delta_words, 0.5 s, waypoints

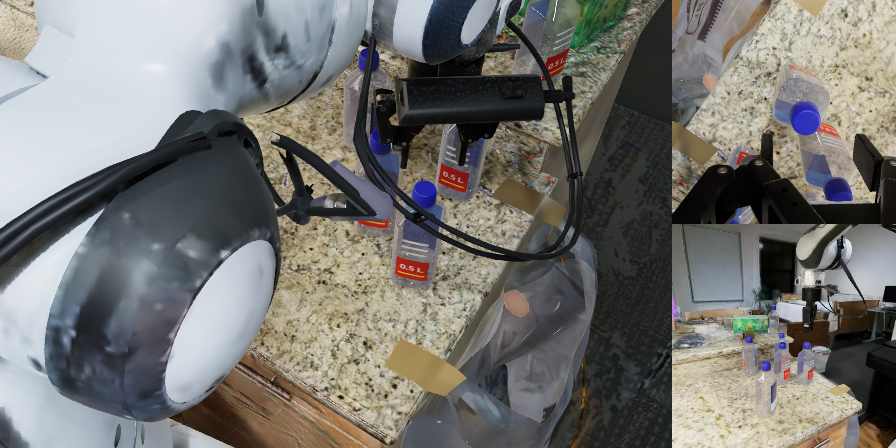R 111 633 591, 0 100 0, -100 0 -7, 62. Camera 874, 0 79 61, 100 0 0

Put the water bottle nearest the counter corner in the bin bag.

R left 2 down 67 away 1 tipaway 0
